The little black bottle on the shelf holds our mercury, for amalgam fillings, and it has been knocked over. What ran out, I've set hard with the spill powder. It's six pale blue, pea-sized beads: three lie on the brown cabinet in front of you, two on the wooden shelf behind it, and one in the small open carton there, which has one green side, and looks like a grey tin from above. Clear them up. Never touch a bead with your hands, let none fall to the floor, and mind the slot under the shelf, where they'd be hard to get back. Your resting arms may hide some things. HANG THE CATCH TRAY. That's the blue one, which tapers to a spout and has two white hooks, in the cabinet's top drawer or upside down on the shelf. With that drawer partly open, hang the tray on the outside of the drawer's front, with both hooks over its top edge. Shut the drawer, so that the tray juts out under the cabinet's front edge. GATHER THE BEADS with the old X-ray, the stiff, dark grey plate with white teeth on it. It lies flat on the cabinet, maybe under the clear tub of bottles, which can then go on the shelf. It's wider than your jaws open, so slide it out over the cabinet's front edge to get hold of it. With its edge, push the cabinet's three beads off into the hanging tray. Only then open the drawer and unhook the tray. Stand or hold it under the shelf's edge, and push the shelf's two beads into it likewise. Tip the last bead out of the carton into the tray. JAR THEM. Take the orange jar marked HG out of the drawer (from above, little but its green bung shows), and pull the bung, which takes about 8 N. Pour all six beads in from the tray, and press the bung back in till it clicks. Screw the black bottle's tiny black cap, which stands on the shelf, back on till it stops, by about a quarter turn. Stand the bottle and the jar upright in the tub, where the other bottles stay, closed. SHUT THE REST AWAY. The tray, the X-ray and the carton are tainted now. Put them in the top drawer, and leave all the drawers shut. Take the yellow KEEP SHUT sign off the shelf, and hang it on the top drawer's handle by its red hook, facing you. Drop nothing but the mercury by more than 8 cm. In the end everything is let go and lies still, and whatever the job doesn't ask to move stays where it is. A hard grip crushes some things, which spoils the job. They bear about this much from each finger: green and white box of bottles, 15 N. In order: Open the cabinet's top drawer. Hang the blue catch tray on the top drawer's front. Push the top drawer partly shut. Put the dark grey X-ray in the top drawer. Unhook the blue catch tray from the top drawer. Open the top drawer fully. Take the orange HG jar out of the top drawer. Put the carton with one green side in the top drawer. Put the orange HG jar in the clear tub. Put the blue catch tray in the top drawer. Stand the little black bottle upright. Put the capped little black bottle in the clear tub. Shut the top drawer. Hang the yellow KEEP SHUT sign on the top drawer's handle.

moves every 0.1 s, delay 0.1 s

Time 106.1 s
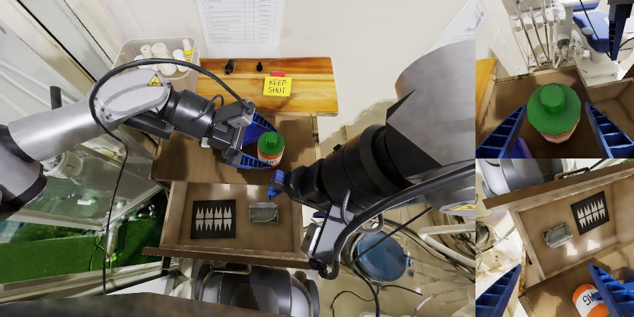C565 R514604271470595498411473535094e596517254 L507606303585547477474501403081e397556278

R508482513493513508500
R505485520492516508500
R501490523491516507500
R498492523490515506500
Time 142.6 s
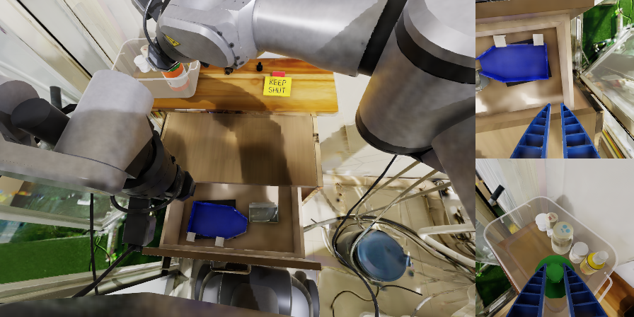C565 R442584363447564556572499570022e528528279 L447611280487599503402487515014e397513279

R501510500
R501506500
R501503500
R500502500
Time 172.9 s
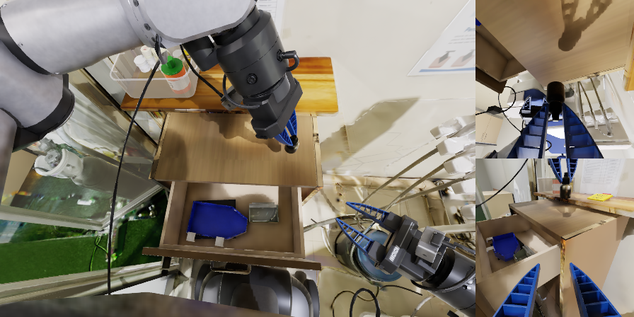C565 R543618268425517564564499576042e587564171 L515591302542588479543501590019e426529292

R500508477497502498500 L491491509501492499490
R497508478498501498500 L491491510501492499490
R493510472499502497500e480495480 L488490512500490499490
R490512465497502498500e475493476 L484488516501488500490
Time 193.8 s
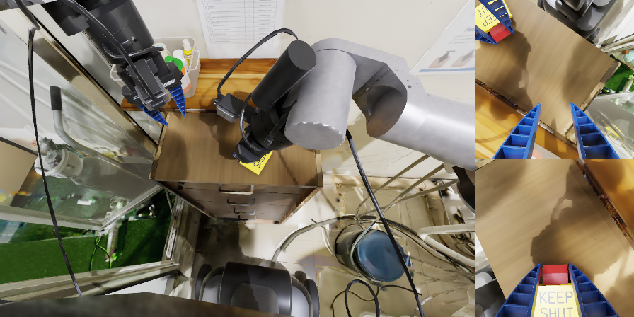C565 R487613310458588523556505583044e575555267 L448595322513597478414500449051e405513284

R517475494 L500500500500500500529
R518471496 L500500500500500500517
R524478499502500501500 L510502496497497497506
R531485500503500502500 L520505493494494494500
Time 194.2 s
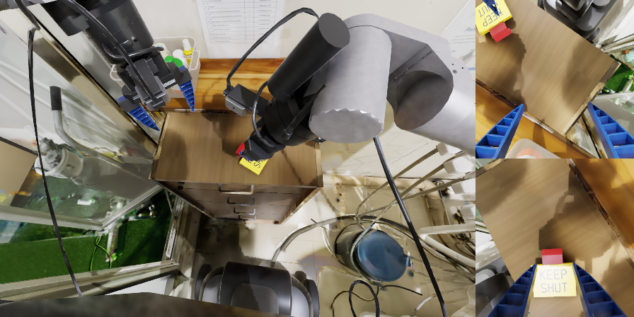C565 R493605308458588523557505582050e581551265 L449595322514596477414500448089e405513284

R533490500 L522507493493494493500
R533491499502500501500 L522507493493493493500
R534490500503501502500 L524506493492492493500
R533492500503501502500 L522506493492494493500
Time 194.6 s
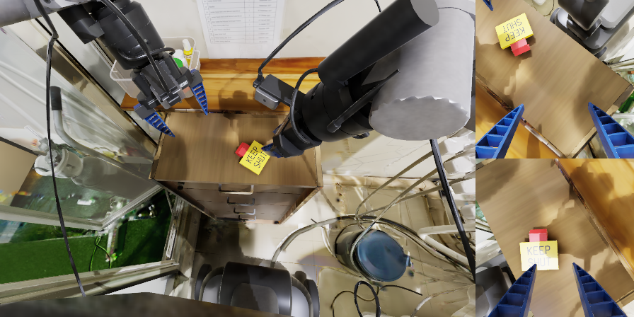C565 R506600307457586526557504582050e591547257 L458597319526592470420503440090e407517286

R533492500 L522507493493494493500
R535491500502501501500 L523507492492493493500
R534491501503501502500 L522506492493493493500
R534492499 L522506493493493493500
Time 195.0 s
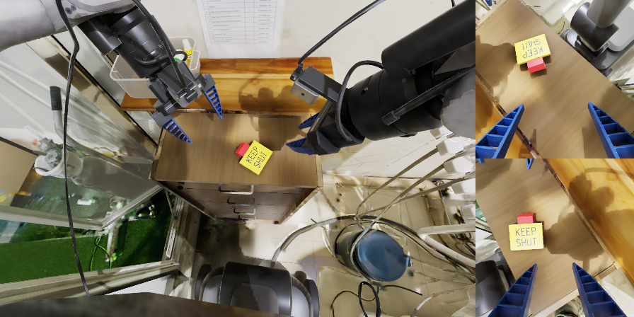C565 R520597307455584529557502582050e601542246 L468600316538585463426504433090e409522287

R535492500502501501500 L524506491492493493500
R534491502503502501500 L523507492492493493500
R535492501502502501500 L522507493493493493500
R536491501502501502500 L523507493492493493500
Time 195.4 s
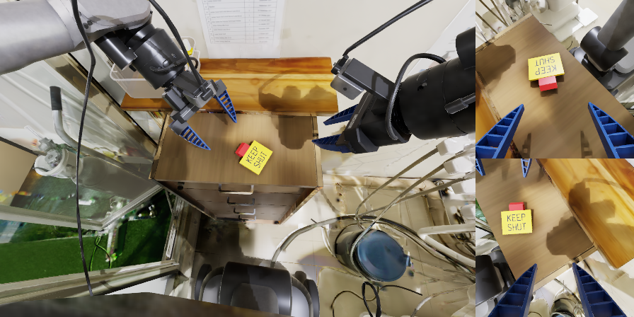C565 R532593307453582532558501582050e607536235 L477602313550576459434503425090e410527288

R536492502502502501500 L522506492492494493500
R522497501 L523510491493494494500
R507500500 L522513491494495495500
R500500500 L517511490496497496500
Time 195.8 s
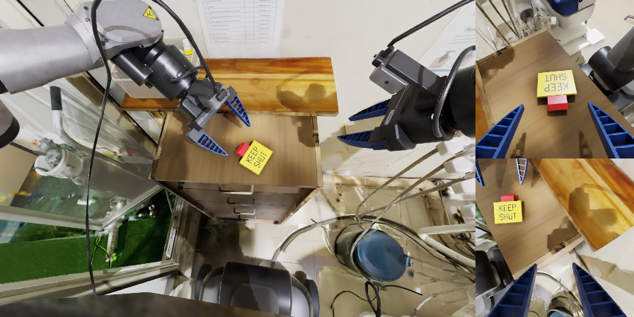C565 R543591307453581535559500581050e610531227 L486604310559568457440502420090e410532289

L512511492498498498500
L509510493
L508510493
L504507495
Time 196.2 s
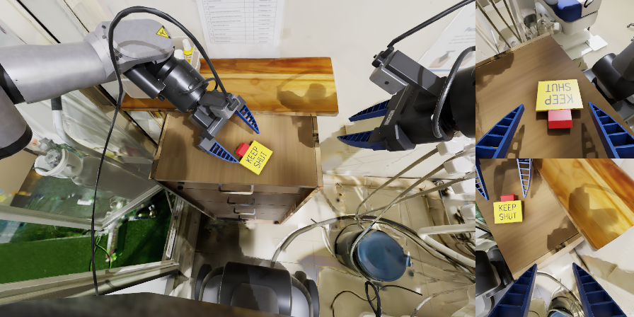C565 R543591307453581535559500581050e610531227 L492609307563564457443501418090e411536289

L503507496
L503507496
L503507496
L503507496
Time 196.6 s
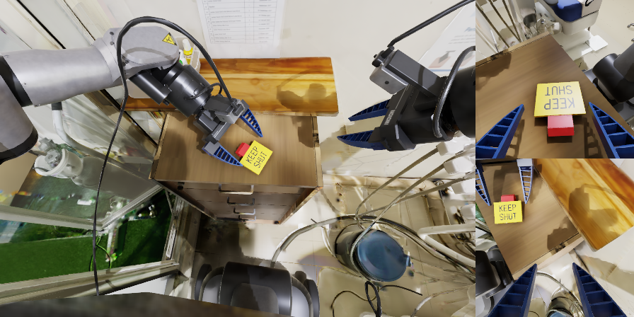C565 R543591307453581535559500581050e610531227 L493611306563564457443501418090e412537289

L504507495
L503507495
L501504496
L500502498
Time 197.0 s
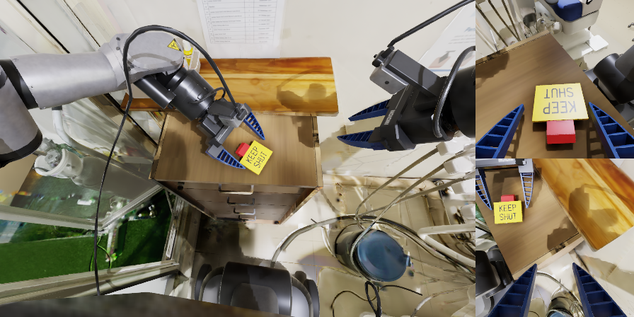C565 R543591307453581535559500581050e610531227 L495613305563564457443501418090e413538290

hold
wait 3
L499501499499500500494
L499500499500500500494
L500500500500500500488
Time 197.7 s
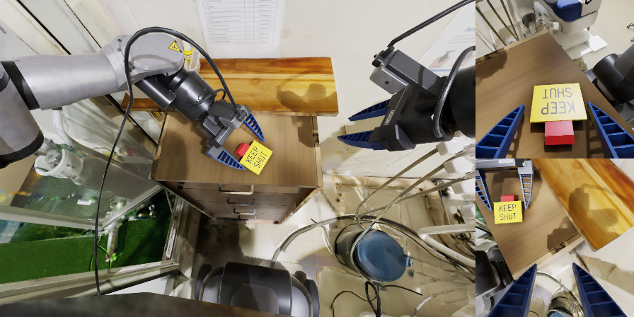C565 R543591307453581535559500581050e610531227 L495614305563564456443500418086e413539290

L500500500500500500488
L500500500500500500488
L501499500500500500488
L501500500500500500488
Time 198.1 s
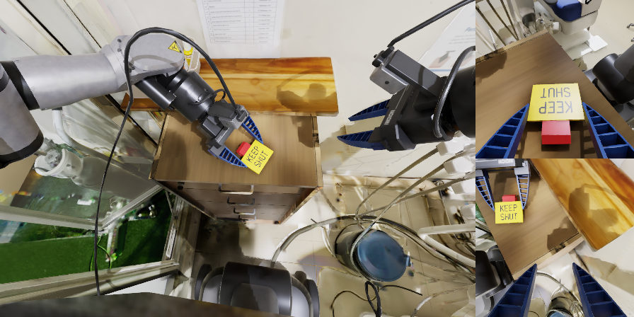C565 R543591307453581535559500581050e610531227 L495614305563564456443500418072e413539290

L500500500500500500494
L500500500500500500494
L500500500500500500494
L500500500500500500504
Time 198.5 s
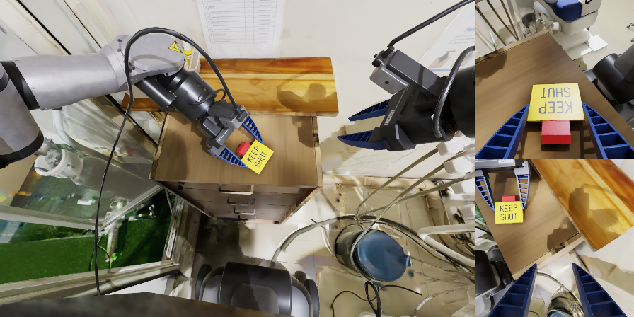C565 R543591307453581535559500581050e610531227 L495614305563564456443500418072e413538290

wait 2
L498486496505506503500
L496473492510511505500
L496474490513513505500
L493485487513514506500
L492493485512514507500
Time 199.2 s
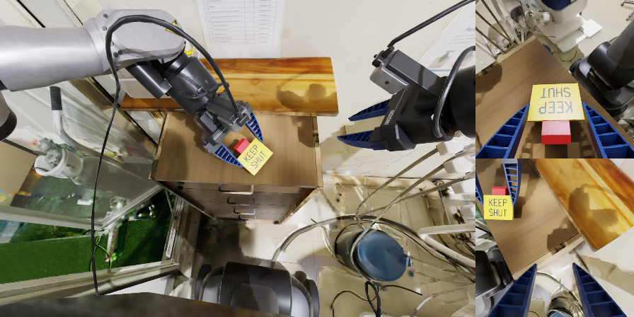C565 R543591307453581535559500581050e610531227 L493606301552574457431507428072e412528289

L493496486513514506500
L493498485512514506500
L493498485512513506500
L493498485512513506500e499486497
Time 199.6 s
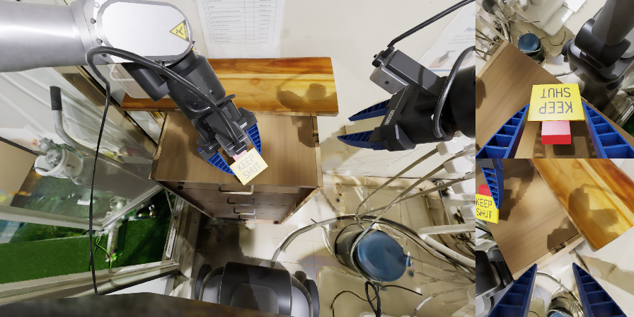C565 R543591307453581535559500581050e610531227 L490605295537585463418512445072e412520288

L492498485512514506500e499488497
L494497485512514506500
L494497485513514506500
L493498485513514506500
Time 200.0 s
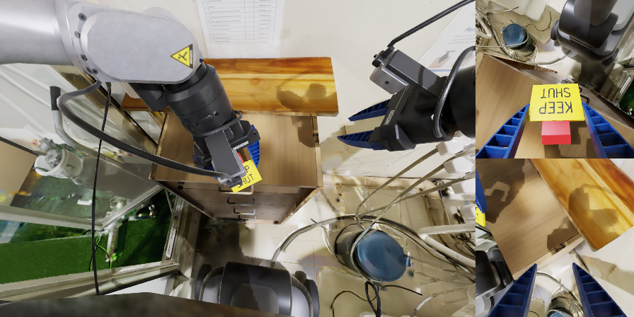C565 R543591307453581535559500581050e610531227 L487605290525593472409512461072e413514287

L492498485512514506500
L492497485512514506500e506491499
L493498485512514507500e507495500
L495498484512514506500
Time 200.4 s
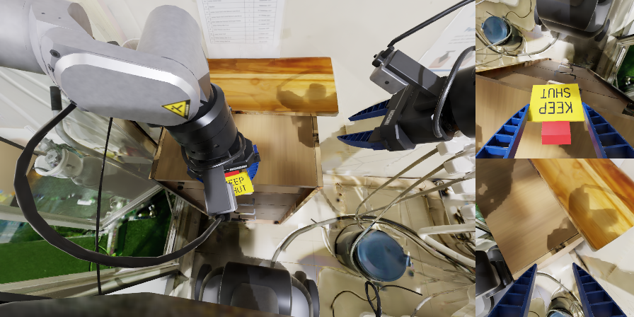C565 R543591307453581535559500581050e610531227 L483604284511599488402509484072e416507286

L495498484512515506500
L494512487513513506500
L494527489513511505500e521515511
L495535492509507503500e516530515
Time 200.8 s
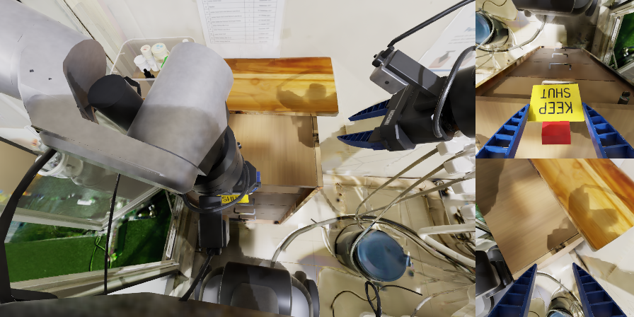C565 R543591307453581535559500581050e610531227 L481605280503600504400503501072e421504285

L499537494505503501500
L498538498504501501500
L497525497
L497525500503500501500e502532507
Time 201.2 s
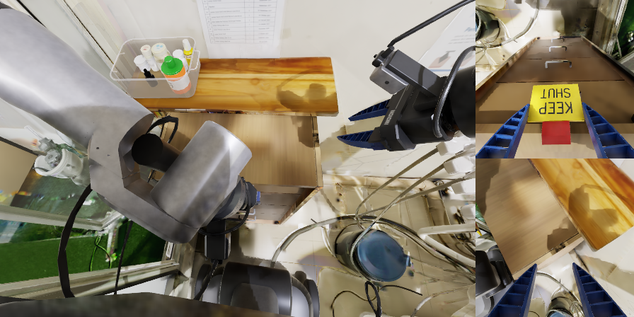C565 R543591307453581535559500581050e610531227 L480621278502599515400500508072e429517291

L500529505506499500500e502540507
L500531499504499500500
L499521500
L499517502502500500500
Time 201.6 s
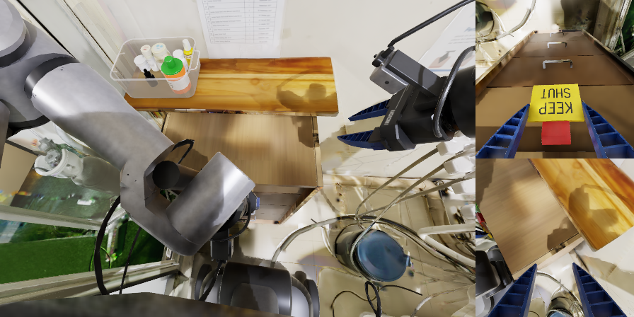C565 R543591307453581535559500581050e610531227 L480631279502598522400500507072e430529293

L500516505504500500500e499522500
L498515503503500500500e498523500
L500513501502500500500
L500510502
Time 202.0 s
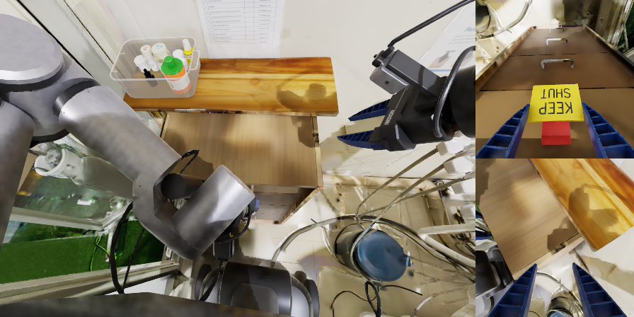C565 R543591307453581535559500581050e610531227 L481637281502596526400500508072e431535293

L499508502502500500500
L499508502
L499508501502499500500e498514499
L500508502e498515498
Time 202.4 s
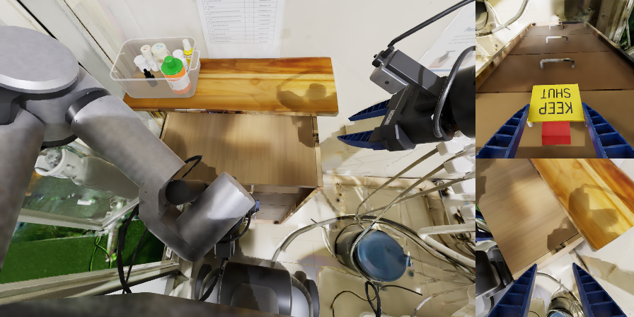C565 R543591307453581535559500581050e610531227 L480640282503596529400500508072e432539293

L500506500
L500502501
hold
hold
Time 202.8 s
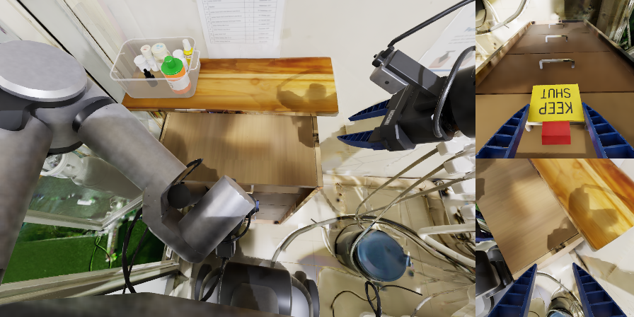C565 R543591307453581535559500581050e610531227 L480642282502595530400500507072e431542292

hold
L500502505501500500500
L501503510502500500500
L500502507
L500504504
L500507503501500500500
